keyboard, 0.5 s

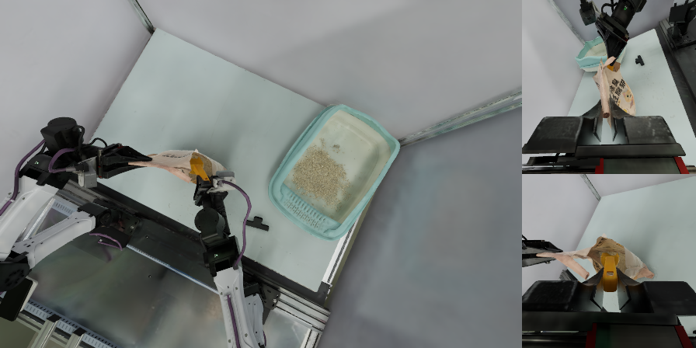R -172 675 65, -28 32 90, 86 51 8, 21. L -334 642 108, 97 10 -22, -24 49 -84, 11. Camera 907, 1 99 11, 100 -1 0

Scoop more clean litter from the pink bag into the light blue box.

R> a11 f10 s39 i10 l3 x21 L> a12 f10 s45 i10 l3 x11
